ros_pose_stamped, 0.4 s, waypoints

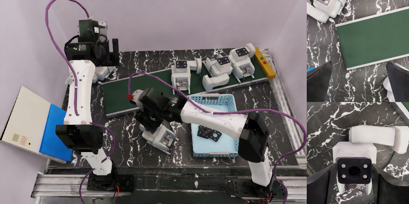R 227 143 136, 28 52 -81, 88 -48 -1, 53. L 406 321 313, 69 3 -73, 5 -100 0, 84. Camera -182 65 968, 52 7 -85, 5 -100 -5
right_pose: {position: {x: 0.2274, y: 0.1431, z: 0.1362}, orientation: {x: -0.820, y: -0.483, z: -0.264, w: 0.159}}
right_gripper: {position: 0.0530}
left_pose: {position: {x: 0.4064, y: 0.3207, z: 0.3130}, orientation: {x: -0.929, y: -0.021, z: -0.371, w: 0.010}}
left_gripper: {position: 0.0843}

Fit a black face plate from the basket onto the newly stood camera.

right_pose: {position: {x: 0.2249, y: 0.1419, z: 0.1365}, orientation: {x: -0.819, y: -0.484, z: -0.264, w: 0.159}}
right_gripper: {position: 0.0461}
left_pose: {position: {x: 0.4063, y: 0.3210, z: 0.3129}, orientation: {x: -0.929, y: -0.020, z: -0.370, w: 0.012}}
left_gripper: {position: 0.0848}
